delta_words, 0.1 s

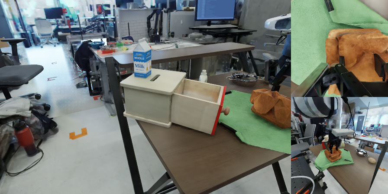R 365 220 397, -1 100 -1, 34 -1 -94, 51. Camera 284, -1 46 89, 100 2 0

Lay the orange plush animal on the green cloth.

R left 1 down 4 away 2 tipaway 1 open 19
